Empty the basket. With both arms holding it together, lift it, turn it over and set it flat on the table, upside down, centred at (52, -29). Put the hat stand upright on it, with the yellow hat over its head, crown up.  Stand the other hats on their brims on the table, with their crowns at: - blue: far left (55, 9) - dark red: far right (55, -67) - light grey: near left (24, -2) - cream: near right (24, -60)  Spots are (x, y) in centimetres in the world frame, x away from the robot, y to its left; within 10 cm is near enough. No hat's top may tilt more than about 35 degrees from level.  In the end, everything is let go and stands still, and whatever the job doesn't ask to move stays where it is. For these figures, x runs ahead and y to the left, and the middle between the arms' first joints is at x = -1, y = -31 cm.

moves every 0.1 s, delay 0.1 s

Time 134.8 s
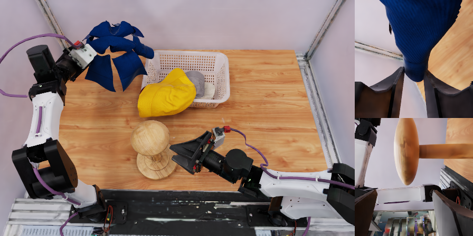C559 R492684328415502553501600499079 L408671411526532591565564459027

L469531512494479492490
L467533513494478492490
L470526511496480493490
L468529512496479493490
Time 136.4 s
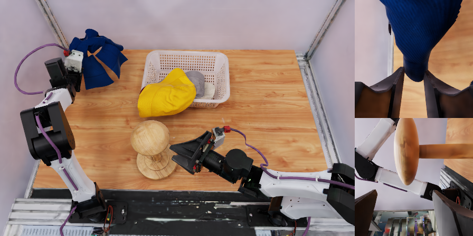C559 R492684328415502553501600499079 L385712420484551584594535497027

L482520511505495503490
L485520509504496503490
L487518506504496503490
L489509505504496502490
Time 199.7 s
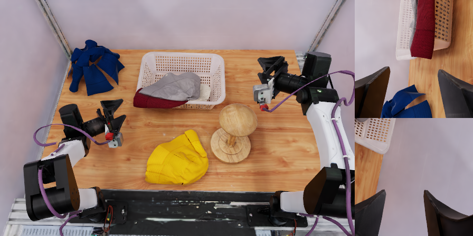C559 R562663393429534561480406530054 L446701378584515552504594465067

L506506505518501508500
L505507503516501507500
L506510501514500506500
L506513500512500506500
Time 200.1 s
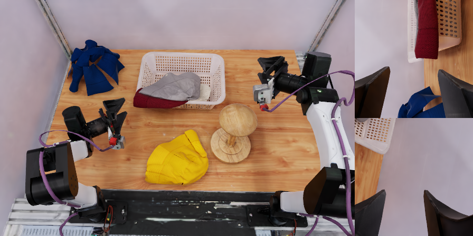C559 R562663393429534561480407530054 L447702380585512552497598482067

L506513499511500506500
L505508500509499505500
L503507499505499503500
L503506498502499502500
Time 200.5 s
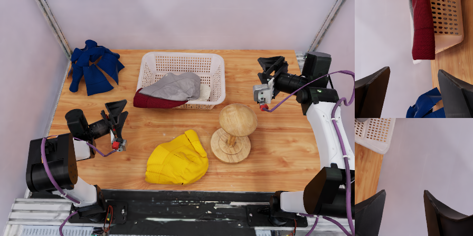C559 R562663393429534561480407530054 L448704380585510552493599492067

L503507498
L503508497
L503508498
L503508498
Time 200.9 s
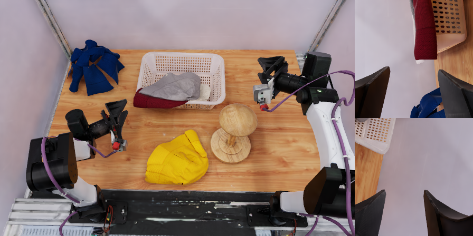C559 R562663393429534561480407530054 L448703380585510552492600495067

L501507499
L500504500
hold
hold
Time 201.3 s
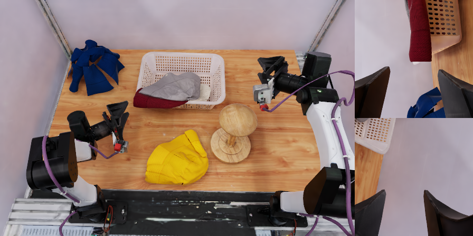C559 R562663393429534561480407530054 L449705380584511552491599493067

hold
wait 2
L509502504
L517503510
L523505514
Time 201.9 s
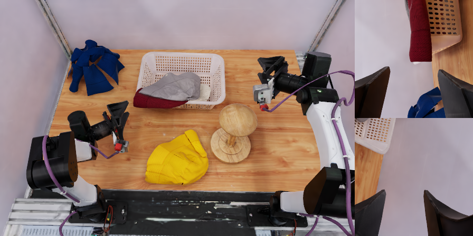C559 R562663393429534561480407530054 L450706380585511552491599493067

L523502519
L518497523502497500500
L515492525504496500500
L511489524505496499500
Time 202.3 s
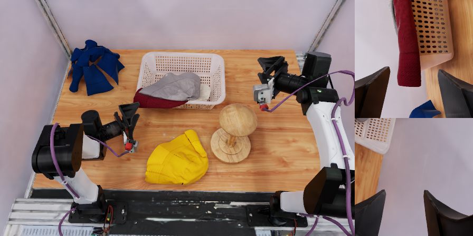C559 R562663393429534561480407530054 L459711382586514549490599489067

L505489519504496499500
L504489517504497499500
L504488516504497499500
L506489516504498499500
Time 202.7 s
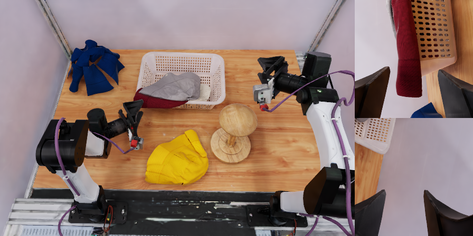C559 R562663393429534561480407530054 L462711385585513551490599490067

L507490515503498499500
L506490515503498499500
L506489515504499499500
L504490514504499499500
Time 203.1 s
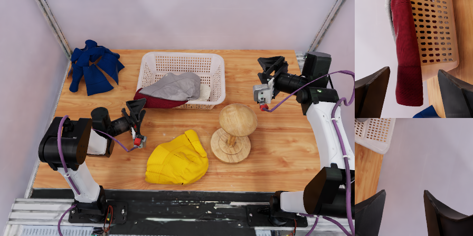C559 R562663393429534561480407530054 L464711387585514552490599490067

L502490512504499499500
L500489511503499499500
L500488510504499499460
L500487510504499499460
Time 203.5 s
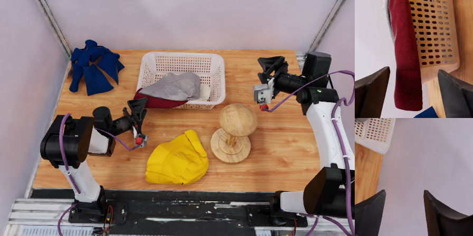C559 R562663393429534561480407530054 L465712388584514552490599490062

L500488509503499499460
L500491507502499499467
L500494505501499499468
L500496503501499499469
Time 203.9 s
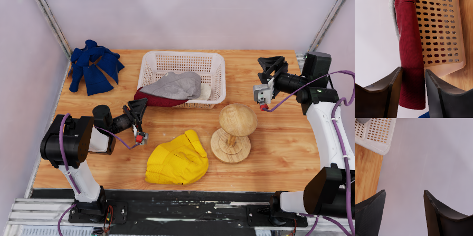C559 R562663393429534561480407530054 L465710390584512552491599493032

L500497502501500499469
L500497501
L499497501
hold
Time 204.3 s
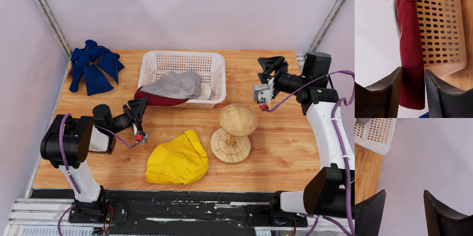C559 R562663393429534561480407530054 L465709390584511552492599492031

hold
hold
hold
hold
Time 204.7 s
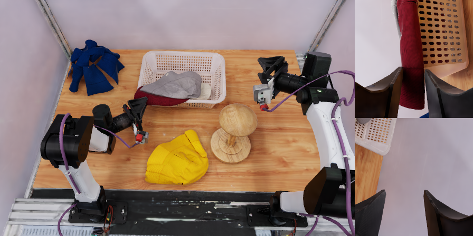C559 R562663393429534561480407530054 L465709390584511552492599493031

R487501504501498499500 L499492500
R473502509502495499500 L500483500
R464503513502493498500 L500476500
R462503515502492498500 L500471500
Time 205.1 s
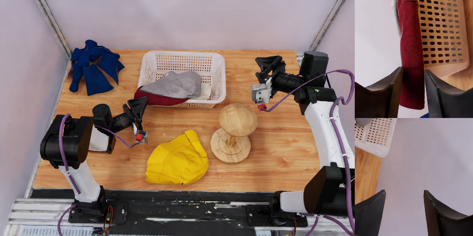C559 R558664394427534559479406529054 L465707390584511553492599493030

R472501513503495498500 L499476499
R486499509503498499500 L499480498498500501472
R494497505 L500482498498500501473
R498497503 L500479498499500501473
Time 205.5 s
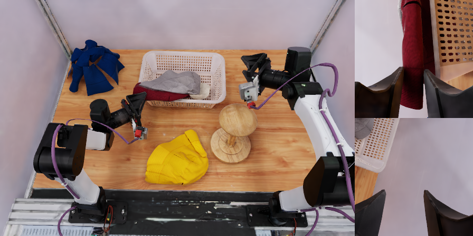C559 R549665397424534555476406526054 L465700391584511553492599492028

R498498502 L500482498
R498499502 L500484498
R498499502 L500485498
R498500501 L500483498
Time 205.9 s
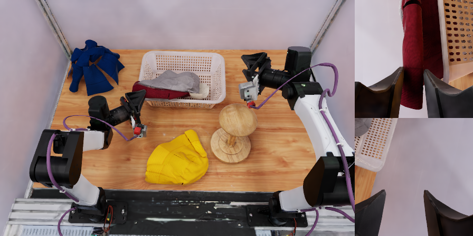C559 R549665398424534555476406525054 L465698391584512553492599491028

L500481498
L500479498503501500490
L501479499504501500490
L501482499504501500490
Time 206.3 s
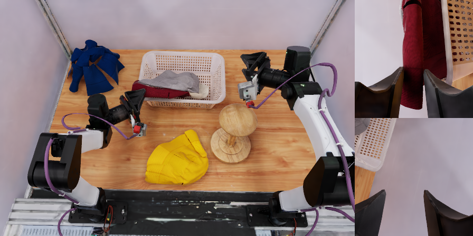C559 R549664398424534556476406525054 L465696391584513553492599490028

L501484498504501500490
L501486498504501500490
L501486498504501500490
L501486498504501500490
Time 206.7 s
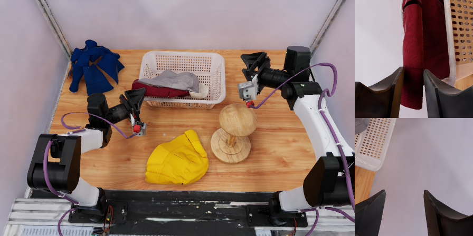C559 R549664398424534556476406525054 L465695391584513553492599490028

L500486498504501500490
L500487498504501500490
L501489499504501500490
L502494499
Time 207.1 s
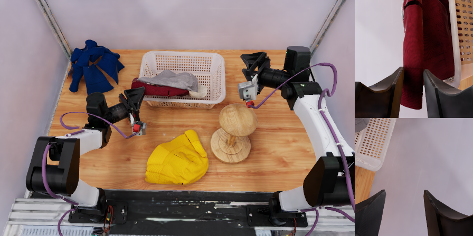C559 R549664398424534556476406525054 L465692391584512553492599491028

L502498499
L501499500
hold
L501488500
L501477500
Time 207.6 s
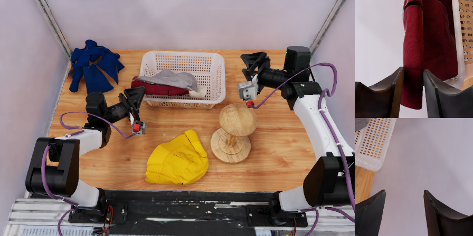C559 R549664398424534556476406525054 L465692391584511553492599492028

L501468502
L500463503
L501466506499503500490
L501471508497506499490
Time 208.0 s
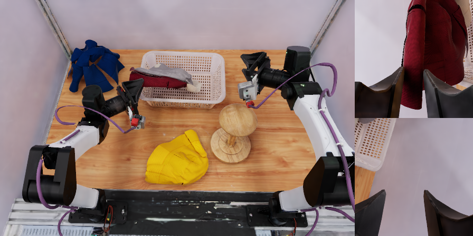C559 R549664398424534556476406525054 L465680392584509553492600496027

R496504503 L503473510496509498490
R493508507 L502474511496511497490
R489511510 L502476514495511497490
R489513513 L501480516493512497490
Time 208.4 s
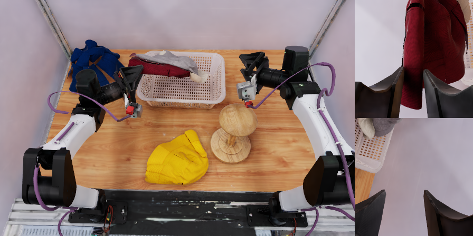C559 R547665399423534555476406524054 L466666395588506547494600500027

R494510510 L502484515492511497490
R499506506 L502488513492510497490
R503504503 L501493510492509497490
R503503502 L501502506491506497490
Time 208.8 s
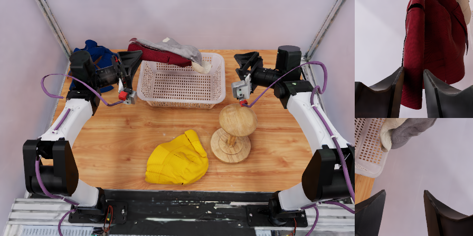C559 R544667401423534554476406524054 L467656400592503538496600502027

R503503501 L499505507491505498490
R503504501 L499506507491504498490
R503503501 L498504509492503498490
R502502501 L497504509493503498490
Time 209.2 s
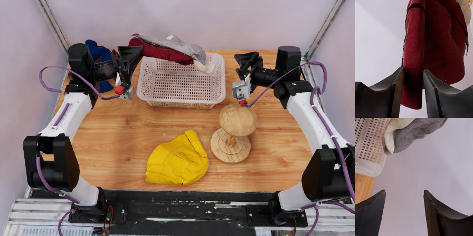C559 R545668401424534555476406525054 L468652401595502533498600501027

L497505508493502498490
L498505509493502499490
L498505510493502499490
L497506509493502499490
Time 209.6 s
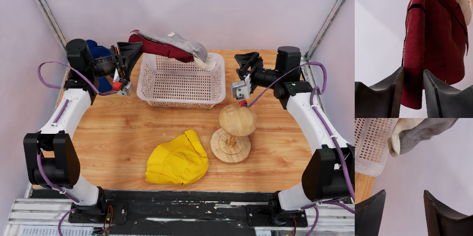C559 R545668401424534555476406525054 L468649402595501530499600501027

L497510508493501499490
L496515507492500499490
L497516507492499499490
L497515507493499500490
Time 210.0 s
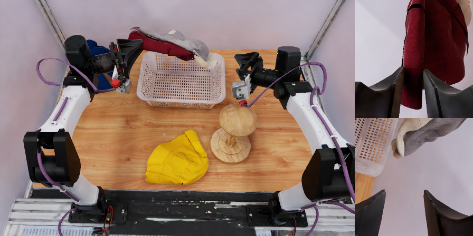C559 R545668401424534555476406525054 L468647403596501528499600501027

L496515507493499500490
L497514506494499500490
L497509504496499500490
L499503501
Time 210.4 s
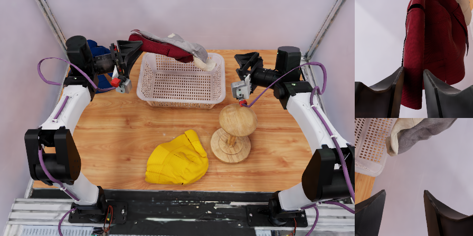C559 R545668401424534555476406525054 L467651404596502529499600496027

hold
hold
hold
hold
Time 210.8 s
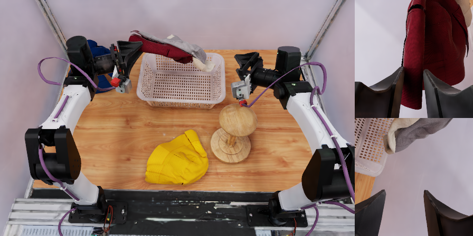C559 R545668401424534555476406525054 L467651404596502529499600494027

hold
R492506502
R484512505
R477518507
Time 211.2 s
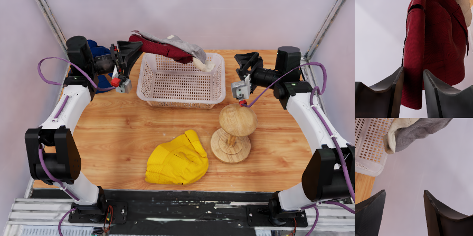C559 R545669402424534555476406525054 L467652404596502529499600494027

R472520509
R472519510
R475515512
R476512513
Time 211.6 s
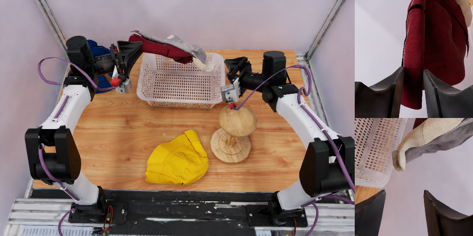C559 R537676403423536554475407527054 L467652404596502529499600494027

R477509514
R484504511
R486502511
R487498511
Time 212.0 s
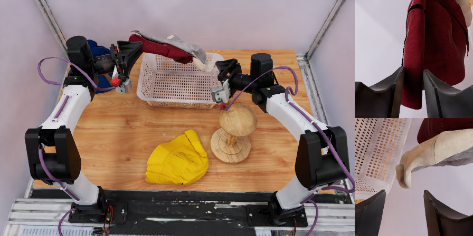C559 R531681406424536554475407527054 L467652404596502529499600494027

R486497511
R488495509
R489490509503501500500
R490485510504501501500
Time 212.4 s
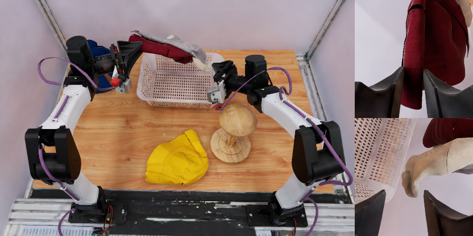C559 R528685408424538554475408529054 L467652404596502529499600494027

R488484510505500501500
R487485511505500501500
R487486511505500501500
R489485510505500501500
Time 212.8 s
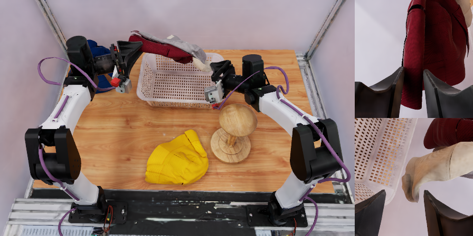C559 R526686409425538554474408529054 L467651404596502529499600494027

R491483508505500501500
R493481507505500502500
R494480506505500502500
R493481506505500502500
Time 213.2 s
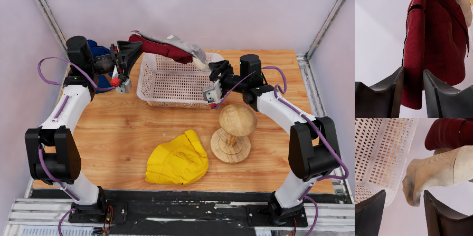C559 R525687410425538554474408529054 L467651404596502529499600494027

R494481506505499501460
R494483505504499501460
R497490503503500501460
R499498500501500500484
